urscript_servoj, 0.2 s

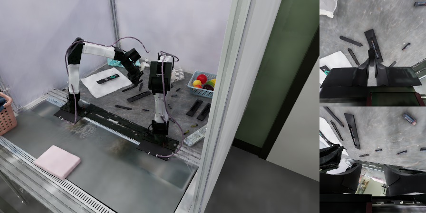R joints 18 86 69 -60 -19 44, 244 -146 144, 11 37 -92, -39 -84 -38, 70. L joints -43 104 82 -39 1 6, 311 22 109, 35 -35 -87, -75 -66 -4, 17. Camera -712 -644 902, 70 33 -64, 43 -90 0
servoj([0.3174, 1.4985, 1.2105, -1.0508, -0.3371, 0.7704]) # right
rq_move(56) # right
servoj([-0.7534, 1.8145, 1.4248, -0.6731, 0.0145, 0.1084]) # left
rq_move(208) # left

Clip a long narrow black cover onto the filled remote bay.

servoj([0.3738, 1.5231, 1.1945, -1.0699, -0.1509, 0.7642]) # right
rq_move(55) # right
servoj([-0.7208, 2.0184, 1.6644, -0.9296, -0.0123, -0.0285]) # left
rq_move(255) # left
